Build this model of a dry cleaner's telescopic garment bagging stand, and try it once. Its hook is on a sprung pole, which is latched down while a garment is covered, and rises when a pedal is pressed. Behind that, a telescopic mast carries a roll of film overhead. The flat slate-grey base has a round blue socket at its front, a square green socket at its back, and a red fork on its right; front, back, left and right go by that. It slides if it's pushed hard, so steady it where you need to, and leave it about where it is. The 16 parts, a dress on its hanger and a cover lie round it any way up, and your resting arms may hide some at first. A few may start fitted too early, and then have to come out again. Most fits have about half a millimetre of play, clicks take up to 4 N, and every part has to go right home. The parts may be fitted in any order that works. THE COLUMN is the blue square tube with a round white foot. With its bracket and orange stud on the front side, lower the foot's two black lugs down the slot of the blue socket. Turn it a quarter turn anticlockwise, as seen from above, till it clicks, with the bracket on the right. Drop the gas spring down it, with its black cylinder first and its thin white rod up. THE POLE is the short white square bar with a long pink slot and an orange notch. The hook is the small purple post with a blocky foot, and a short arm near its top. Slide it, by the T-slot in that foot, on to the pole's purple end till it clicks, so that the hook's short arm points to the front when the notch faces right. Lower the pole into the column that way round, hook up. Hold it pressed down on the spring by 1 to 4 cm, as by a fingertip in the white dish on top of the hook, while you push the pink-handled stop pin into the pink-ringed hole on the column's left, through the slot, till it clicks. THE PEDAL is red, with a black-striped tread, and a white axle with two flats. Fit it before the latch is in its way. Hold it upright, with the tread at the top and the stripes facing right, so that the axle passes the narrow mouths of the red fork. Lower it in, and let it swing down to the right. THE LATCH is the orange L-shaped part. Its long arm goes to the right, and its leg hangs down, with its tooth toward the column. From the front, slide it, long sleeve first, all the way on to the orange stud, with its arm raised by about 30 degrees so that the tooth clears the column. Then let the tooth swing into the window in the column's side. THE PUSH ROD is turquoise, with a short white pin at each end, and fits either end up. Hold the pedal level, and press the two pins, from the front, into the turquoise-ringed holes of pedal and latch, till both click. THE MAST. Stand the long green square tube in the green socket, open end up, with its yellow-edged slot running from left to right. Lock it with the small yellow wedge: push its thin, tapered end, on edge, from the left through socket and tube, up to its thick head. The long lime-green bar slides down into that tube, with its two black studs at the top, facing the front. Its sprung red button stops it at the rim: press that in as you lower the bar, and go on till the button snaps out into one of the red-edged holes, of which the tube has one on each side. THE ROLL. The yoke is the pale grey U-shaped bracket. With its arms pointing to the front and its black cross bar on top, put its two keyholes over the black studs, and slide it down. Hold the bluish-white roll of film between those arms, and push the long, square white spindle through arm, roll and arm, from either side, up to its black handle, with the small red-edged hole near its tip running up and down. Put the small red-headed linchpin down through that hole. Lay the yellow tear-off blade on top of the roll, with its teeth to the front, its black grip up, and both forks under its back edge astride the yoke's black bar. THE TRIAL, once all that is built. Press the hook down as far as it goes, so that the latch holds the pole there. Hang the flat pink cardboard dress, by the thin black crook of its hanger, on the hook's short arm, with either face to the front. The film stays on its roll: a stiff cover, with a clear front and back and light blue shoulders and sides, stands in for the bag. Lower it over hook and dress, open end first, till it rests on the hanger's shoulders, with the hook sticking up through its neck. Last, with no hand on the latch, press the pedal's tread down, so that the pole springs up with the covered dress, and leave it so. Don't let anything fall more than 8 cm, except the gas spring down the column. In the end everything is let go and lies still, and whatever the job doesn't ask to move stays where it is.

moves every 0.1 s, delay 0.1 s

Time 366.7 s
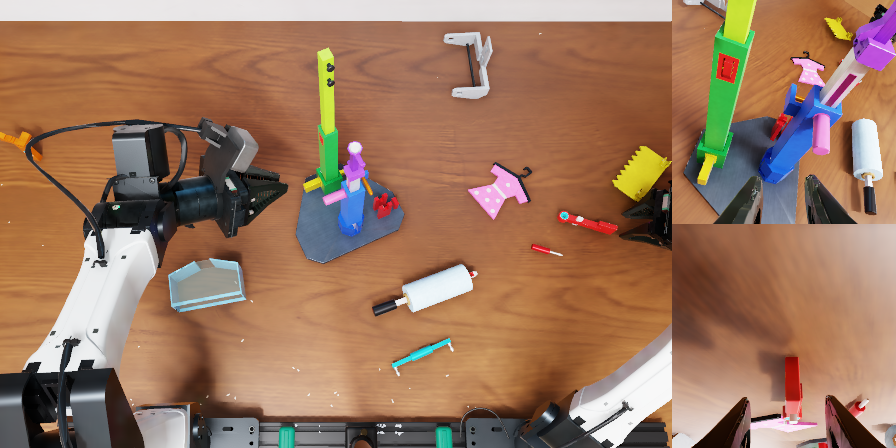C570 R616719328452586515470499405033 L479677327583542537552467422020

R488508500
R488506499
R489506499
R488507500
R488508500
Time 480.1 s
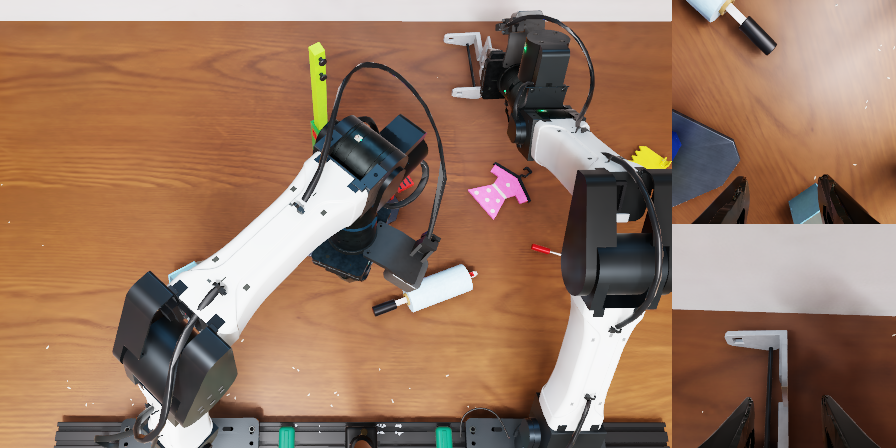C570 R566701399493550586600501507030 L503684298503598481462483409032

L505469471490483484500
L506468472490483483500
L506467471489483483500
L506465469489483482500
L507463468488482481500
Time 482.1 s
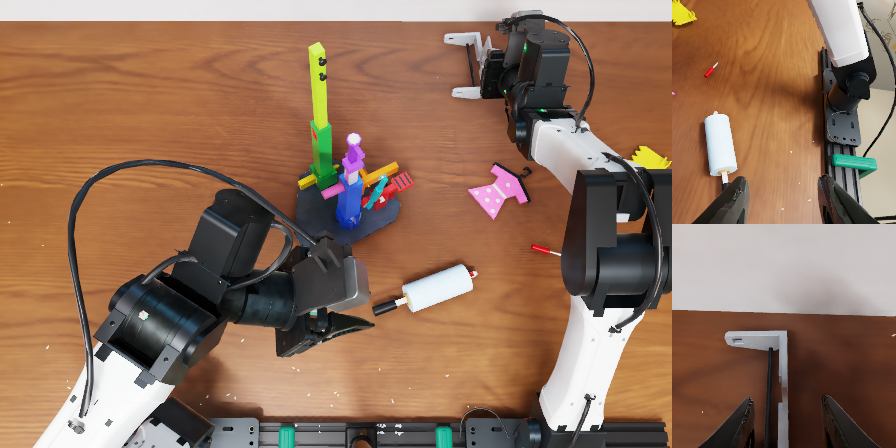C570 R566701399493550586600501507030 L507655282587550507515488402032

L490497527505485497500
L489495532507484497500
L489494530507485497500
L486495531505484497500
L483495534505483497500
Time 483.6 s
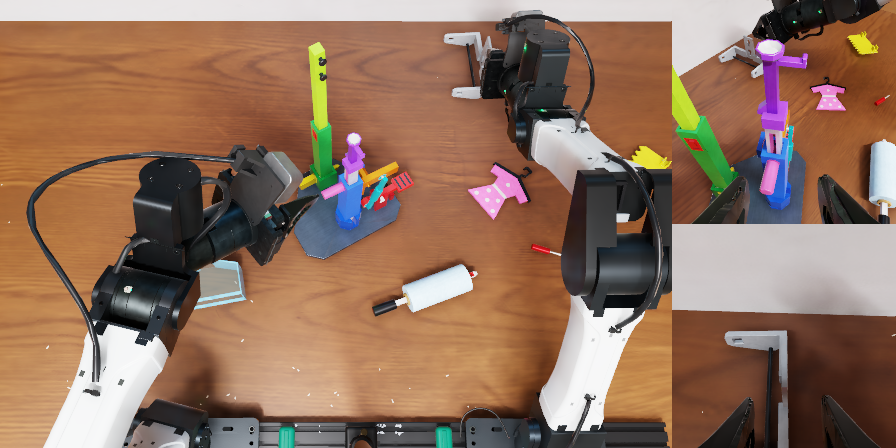C570 R566701399493550586600501507030 L489658318570541559564500423032

L491496508501494498500
L492495508501495499500
L492495507501495499500
L492495508502495499500
L492493508502495498500
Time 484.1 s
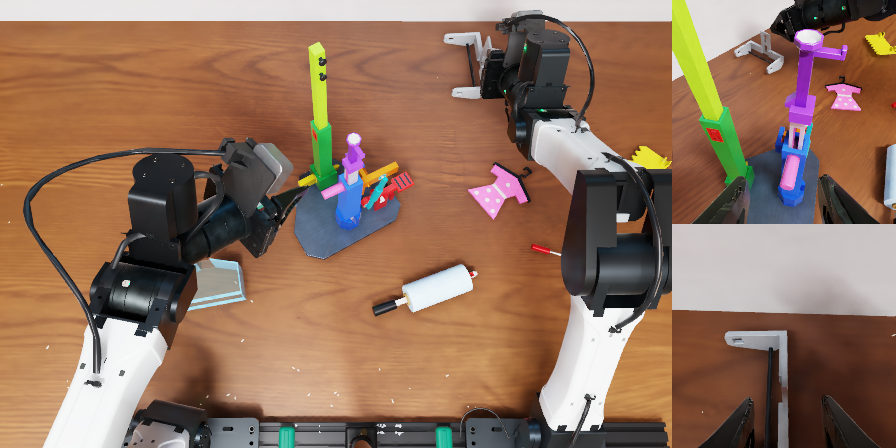C570 R566701399493550586600501507030 L486659321566541563569500427032

L494494506502496498500
L496495503501497498500
L497494501
L498494501
L498494501
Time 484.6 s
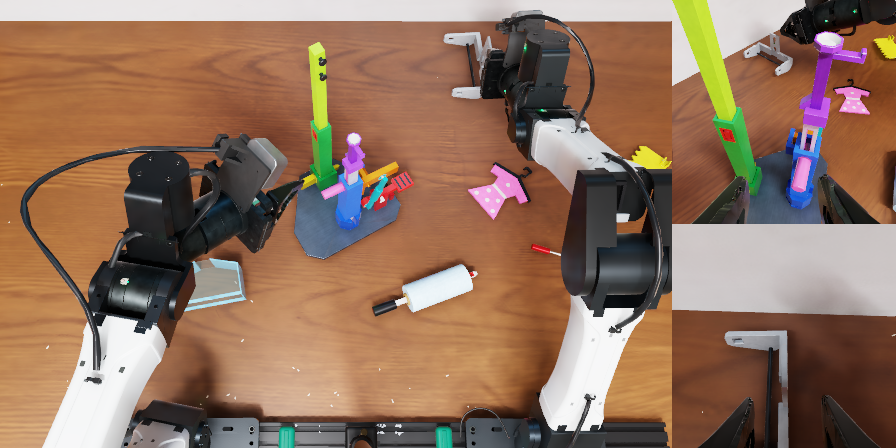C570 R566701399493550586600501507030 L485660323565541564570500429032

L498494501
L499494500
L499495500
L499495499
L500495499
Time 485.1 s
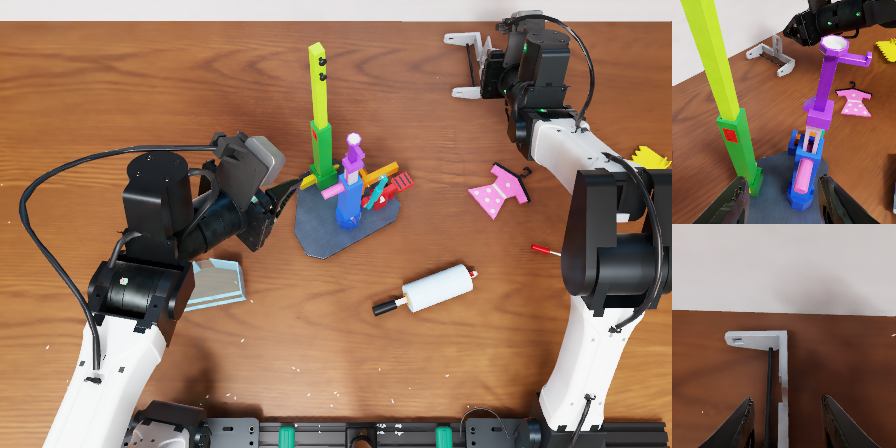C570 R566701399493550586600501507030 L484659323565540565571499430032

L500496499
L500498499
hold
hold
hold
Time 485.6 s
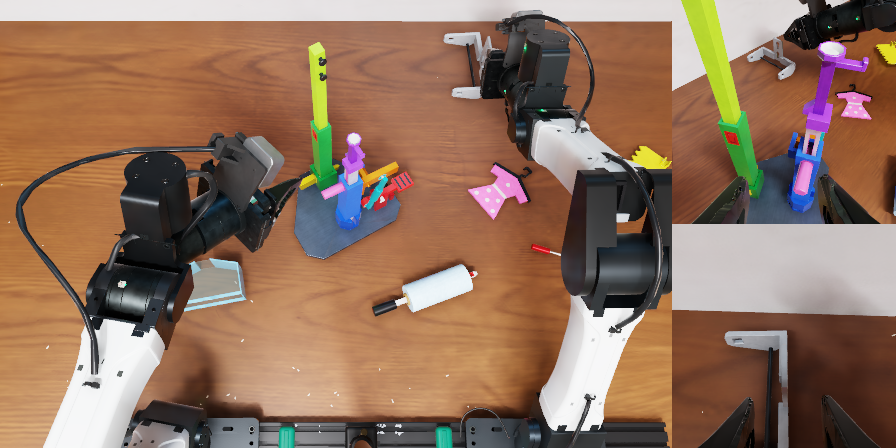C570 R566701399493550586600501507030 L484658323565539565571499430032

hold
R500502502
R500505505
R499510510
R499515514
R499516516
R498514515
R499507511
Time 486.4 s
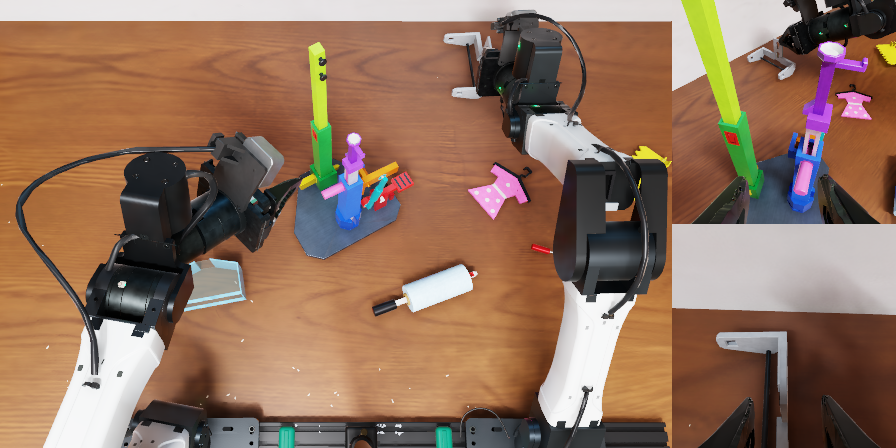C570 R565707404493551585600501507030 L484658323565539566571499430032

R499503510
R499501510
R499502509
R500503505
R500504505
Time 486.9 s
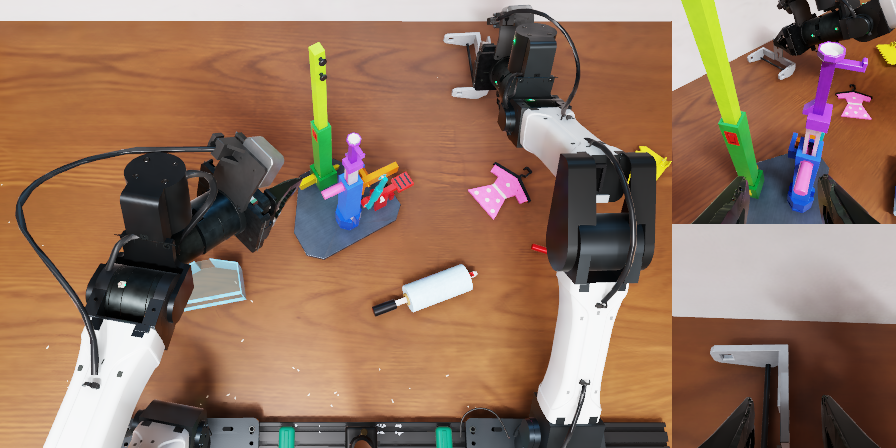C570 R565708408493550586600501508030 L484658323565539566571499430032

R500504506
R500504507
R500505505
R500504504
R500503503
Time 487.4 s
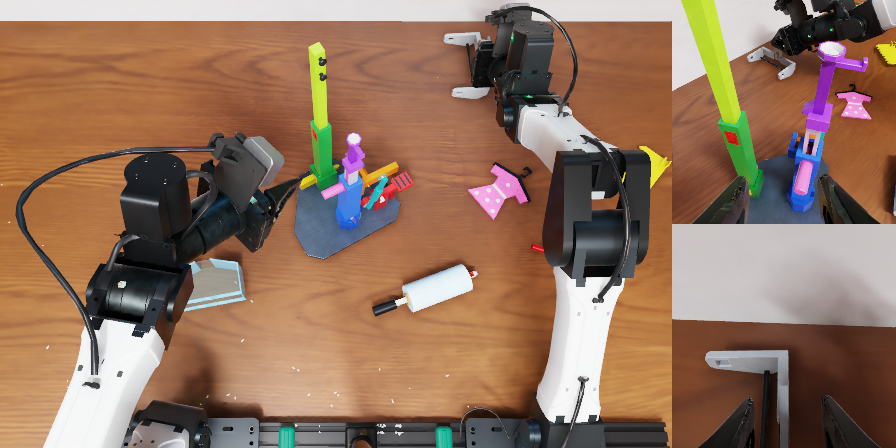C570 R565710410493550586600501508030 L484658323565539565571499430032

hold
hold
hold
hold
R500501500500500499471
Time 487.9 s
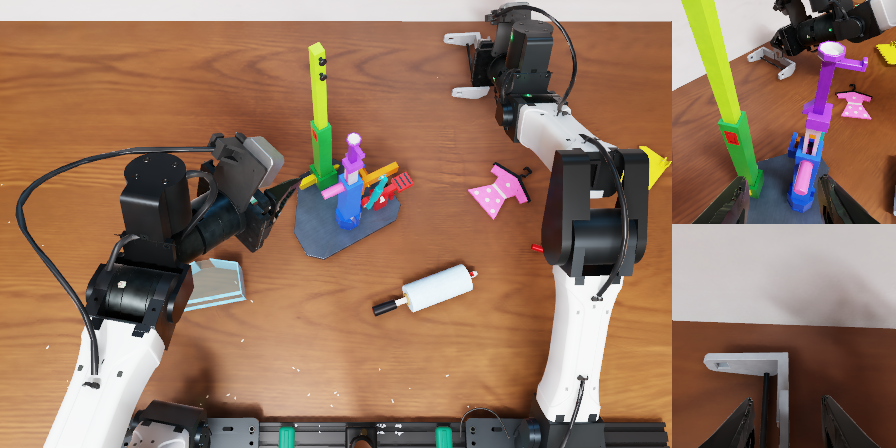C570 R565710411493550586600501508030 L484658323565539565571499430032

R500501500500500499471
R501500500500501499491
hold
hold
hold
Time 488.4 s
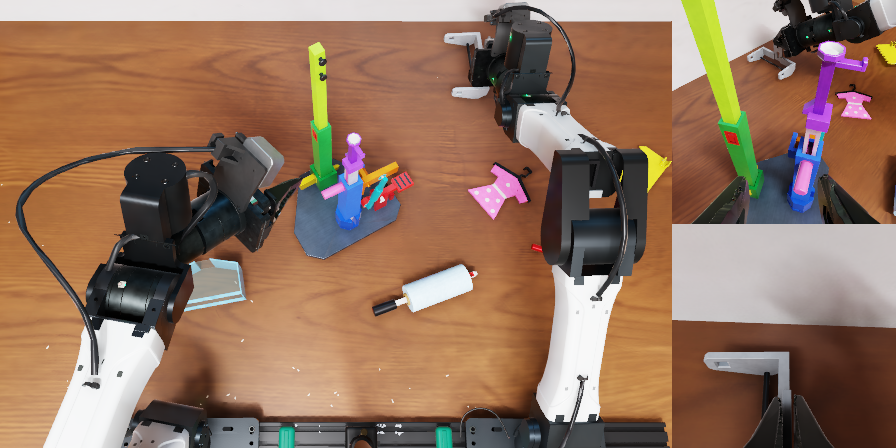C570 R564710411493550586600501507004 L484658323565539565571499430032

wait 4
R500497500 L502498499498499499500
R501494500 L504496498496498498500
R499484498501500501497 L506490496491494495500
R497473495 L507483494487492492500
R493464485504499505497 L507473496486490490500
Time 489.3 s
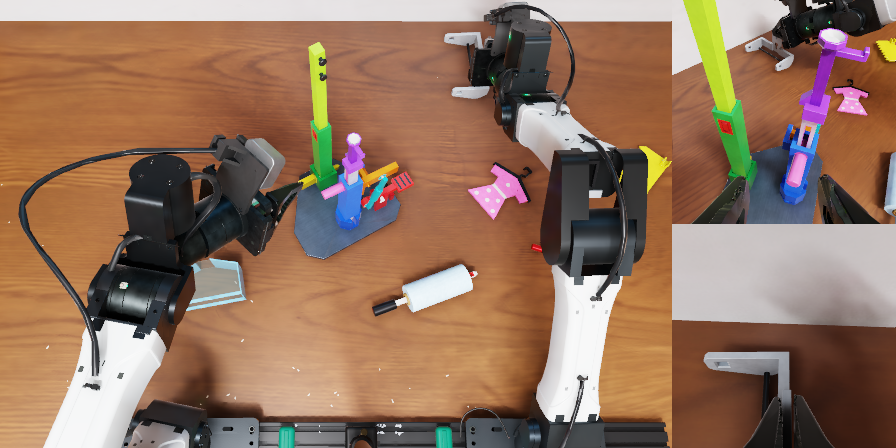C570 R564710411494551586600501507004 L485660321563543564573493432032

R489454476506499509497 L506467498488488489500
R487451474508499511497 L506471499490489490500
R484448471510498513497 L505475499489490491500
R482451467511498515497 L504476498489490491500
R480456462509497516497 L505476499489490491500
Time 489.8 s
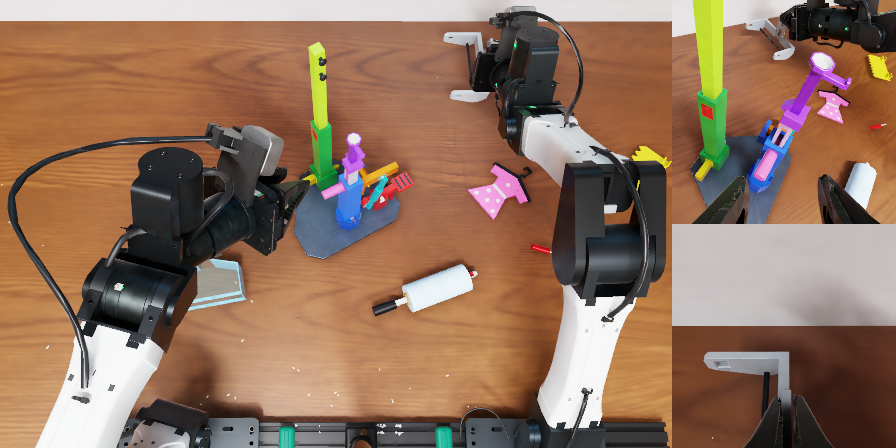C570 R562700402491546588600507507004 L487654319561548563579474444032

R484466471506498514497 L505481500492492493500
R484466471507497514497 L505482500492492493500
R483463468509497515497 L505484500490492493500
R481461461509497516497 L506482499488492492500
R484465470507497514497 L505484501491493494500
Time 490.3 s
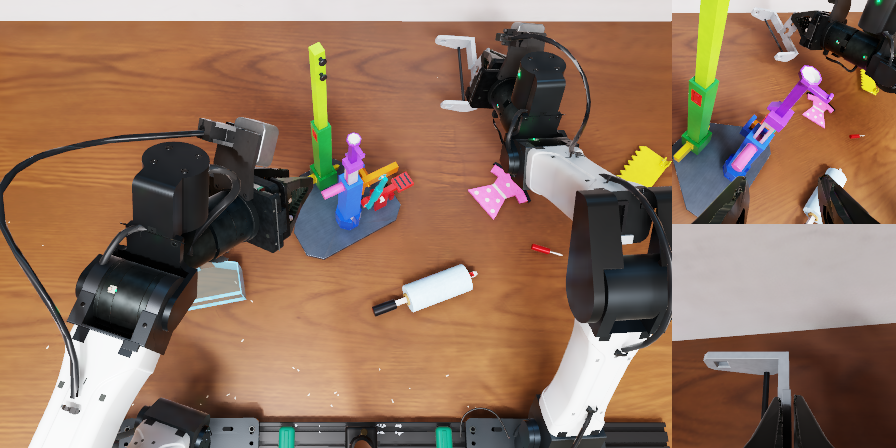C570 R557692391484536592598520509004 L488650317559552562581460456032

R484465470507497514497 L506484501491493494500
R485466466507498515497 L506484500490492493500
R482465460508497516497 L507483499489491492500
R485468469507497513497 L505484500492493494500
R486469469507497514497 L505485500491493494500
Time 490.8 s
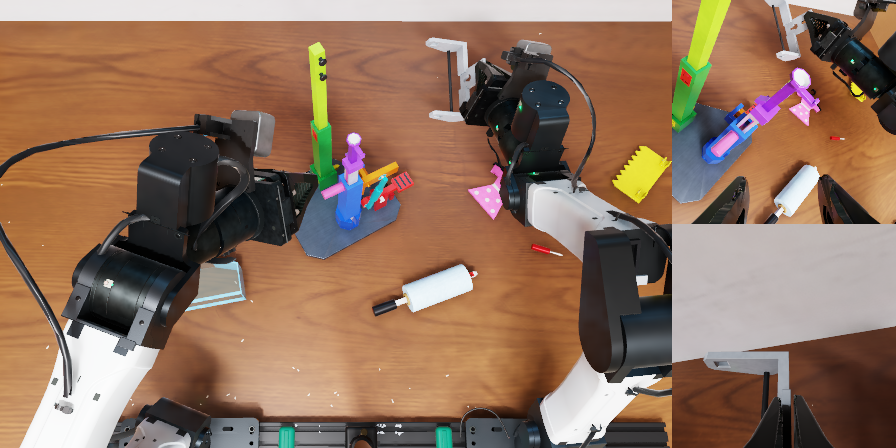C570 R552682379479526594594533512004 L489647316558556560580449470032

R486470465507498515497 L505486499490492493500
R484468459507497516497 L507484498489492492500
R487471468506497513497 L506486499492493494500
R489471468506498513497 L506486500491493494500
R488472465507498514497 L506487499489492493500
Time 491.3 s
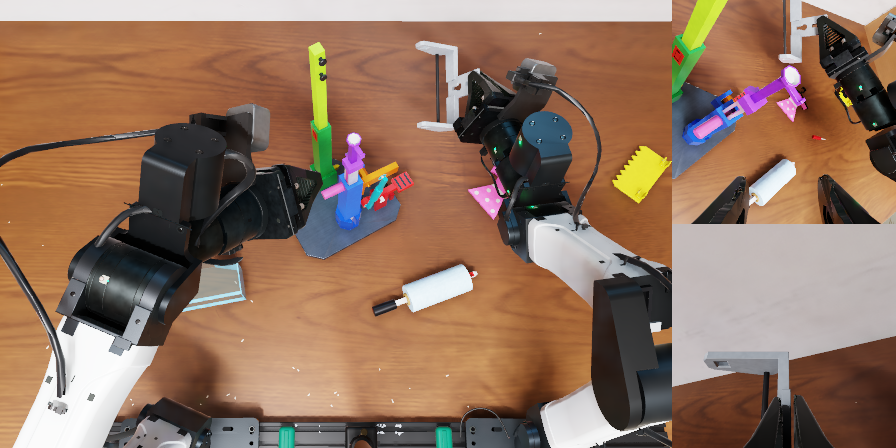C570 R547673369473515595588544518004 L491644314557559557578440483032

R486470459508498516497 L507485498488491492500
R491474469506499513497 L506487499492493494500
R493476468505500513497 L506487499491493494500
R493475465506500514497 L506488498490492494500
R490471459507499516497 L507487498488492493500
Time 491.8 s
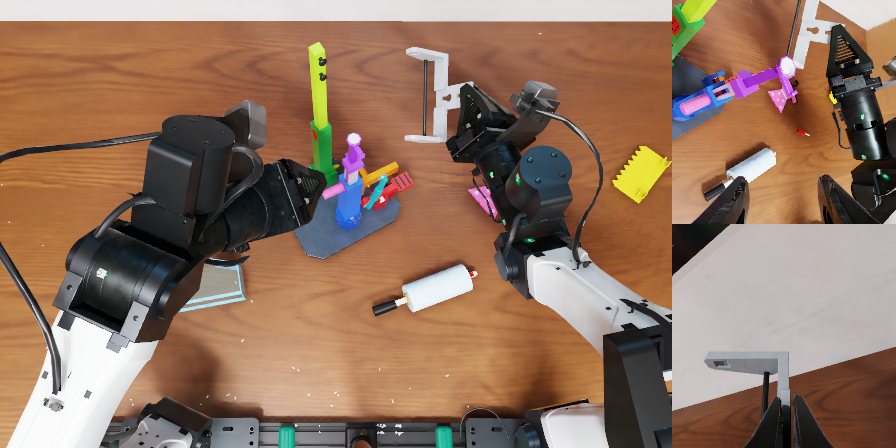C570 R540664356470503595580556524004 L492642312557563553574433500032

R494476469506500513497 L505488499491493494500
R495478469506500513497 L506488499491493493500
R495479466506501514497 L507489497490493493500
R492475460507500516497 L508488496488492492500
R497478470506501513497 L507489497491494494500
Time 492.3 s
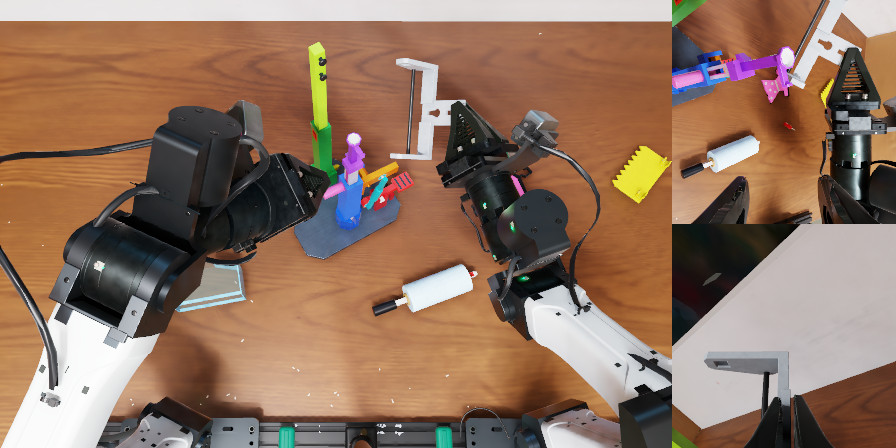C570 R535654343468489594570564531004 L493640311557566550568429516032

R499480470505501513497 L508489497491494493500
R497481467505501513497 L508490496489493493500
R494476461506500515497 L509489495487493492500
R499480471505501513497 L508490497490494493500
R501483471505502513497 L509490496490494492500
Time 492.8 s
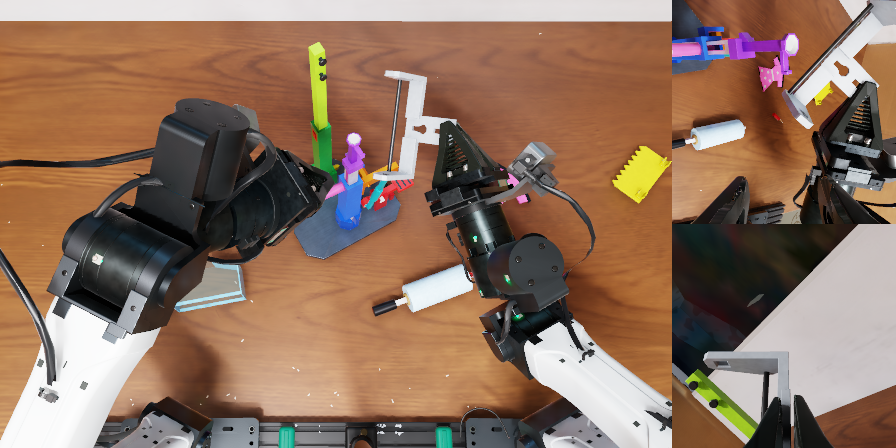C570 R530645333469479593561570537004 L494638310557567547561427530032

R499484468505501514497 L509490494488493492500
R497482465505500514497 L510489494487493491500
R501483470505501513497 L511489493484492490500
R504488476504502511497 L512490492482490488500
R506496485501503507497 L513489491480489487500
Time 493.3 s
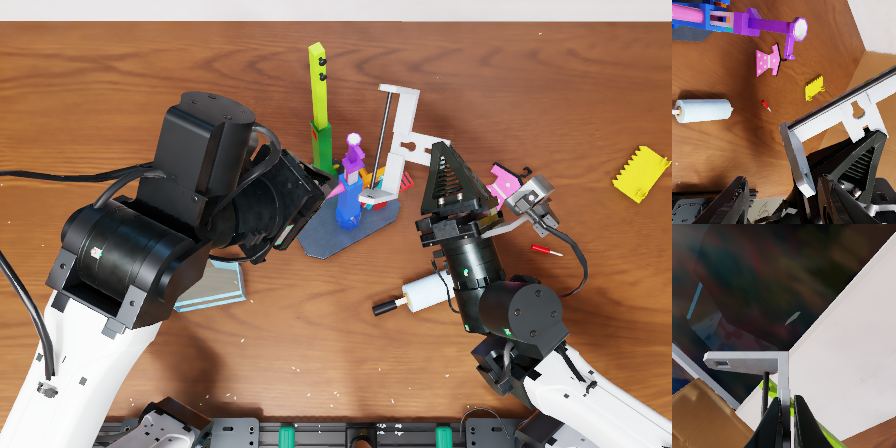C570 R526637321471467590549575544004 L496637308559569542551428547032

R508501491500502504497 L513490490479488487500
R508502494 L513491490478488487500
R507502495 L514492490478488486500
R505502494 L516496493481490488500
R505502494 L516499495485493491500
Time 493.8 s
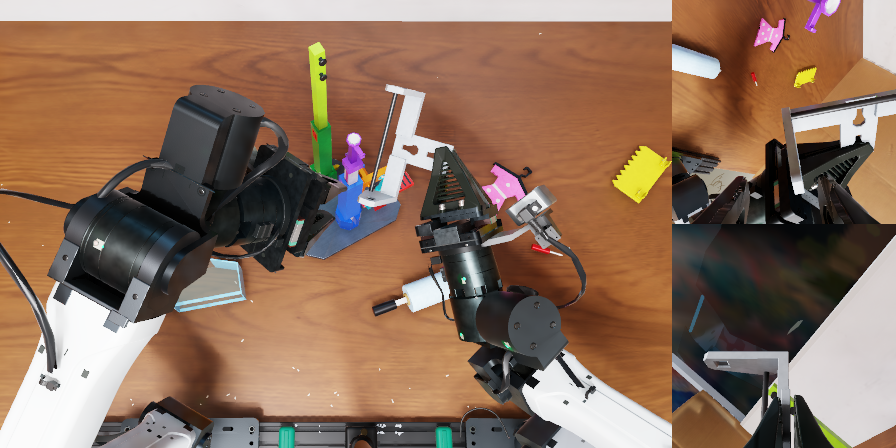C570 R527636320475466591548577542004 L499636305563570535531436570032

R504501495 L516502498489495493500
R502500497 L514502500492496495500
L512506500493498497500
L511510500494499499500
L511512502495500499500
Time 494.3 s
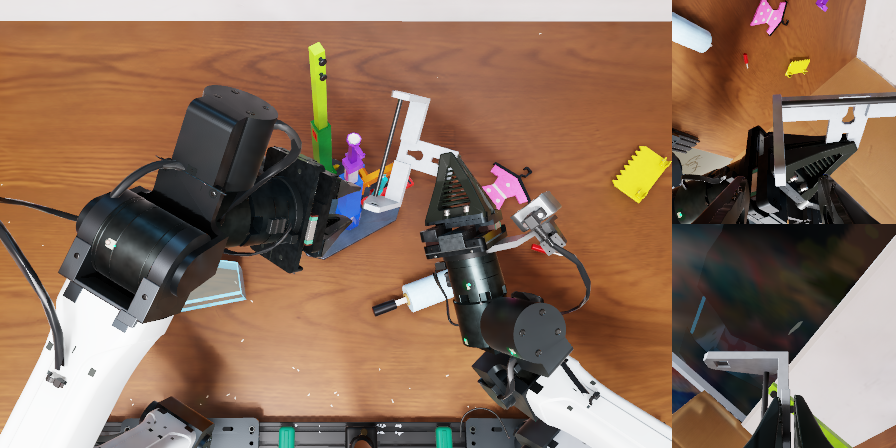C570 R528636319476465590547577542004 L503635304566567533522441578032

L511512502495500500500
L508510501495500500500
L507508500496500501500
L505506500497500501500
L505506500
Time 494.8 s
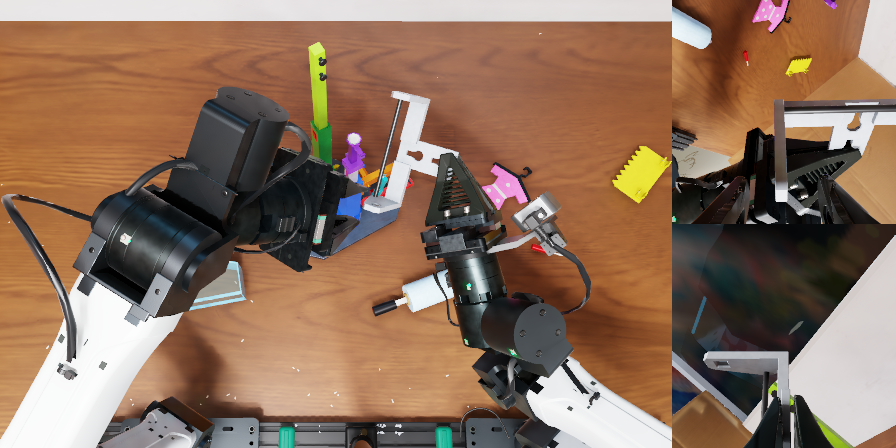C570 R528636318475465590546578543004 L504637305567567532521442579032

L504506501
L504506501
L503505501
L502503501
hold
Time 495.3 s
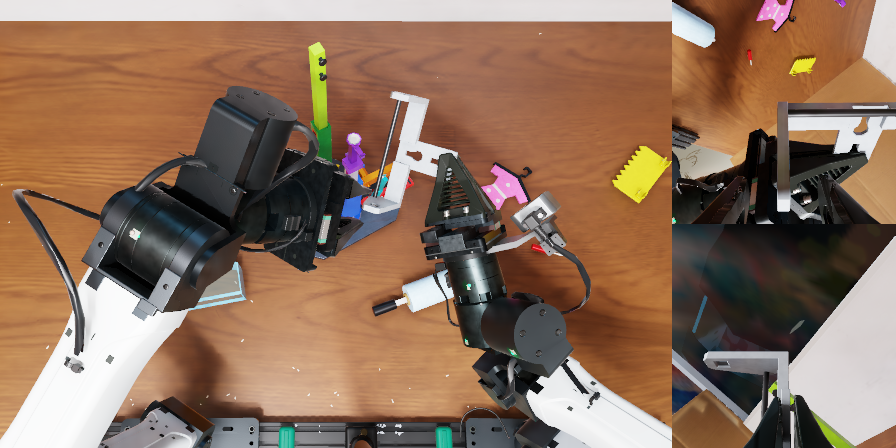C570 R528636318475465590546577543004 L505638305567568530521444580032

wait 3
L502502501
L505503501
L508508503
L509513504500500501500
L509515505
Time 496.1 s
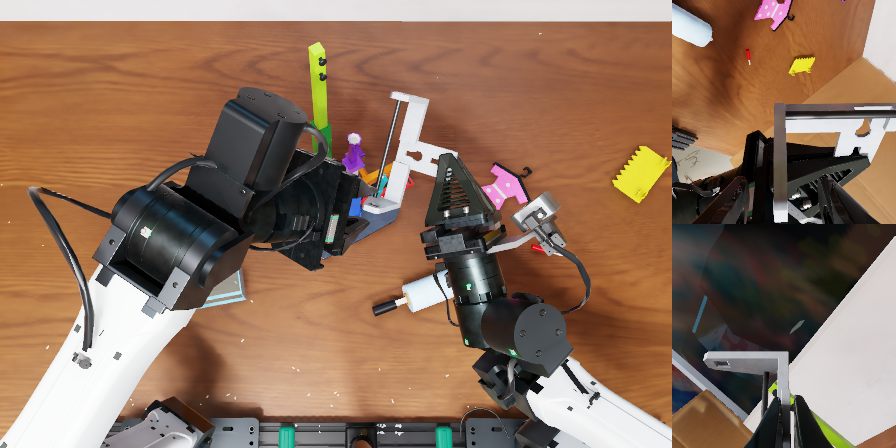C570 R528636318475465590546577543004 L507639305567568530522443579032

L509514505
L506509504
L505508503
L504507503
L505508503
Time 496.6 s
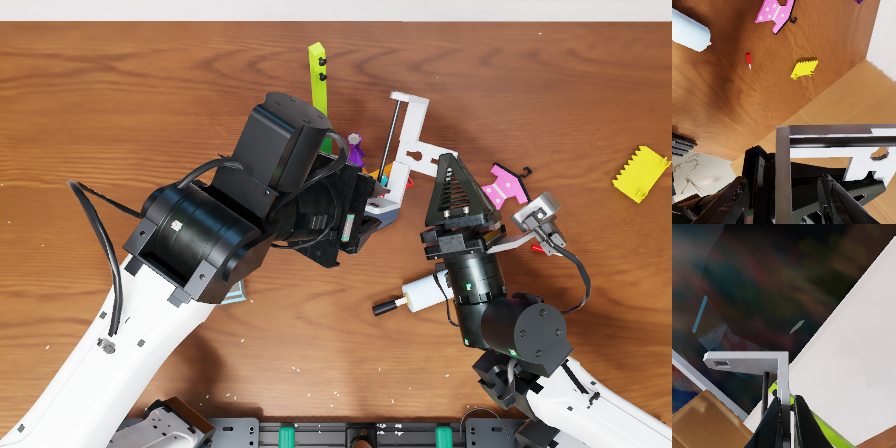C570 R528636318475465590546577543004 L511643307566568530522443579032

L503507502
L503506502
L504506502
L504506502
L503506502
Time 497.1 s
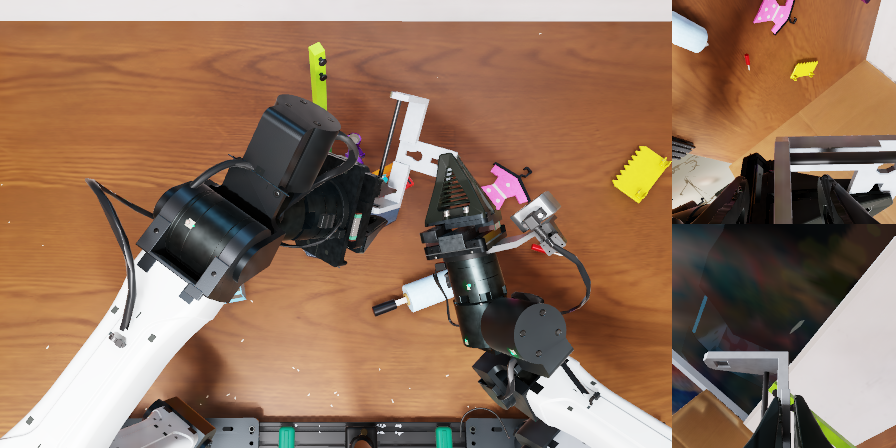C570 R528636318475465590546577543004 L513645308566569530522443579032

L502505502
L501503501
L500503501
L500502501
L500502500
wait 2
